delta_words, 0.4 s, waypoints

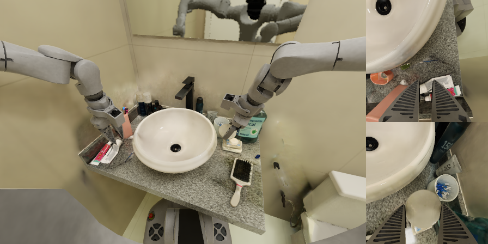R 221 487 535, -11 93 35, 49 -26 83, 83. L -303 488 480, -1 99 12, -50 10 -86, 30. Base. Camera 594, 0 63 78, 100 0 0

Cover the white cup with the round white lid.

R right 1 up 10 away 39 tipnear 4 cw 9 tipleft 2 close 10 L right 0 close 1 B500500500
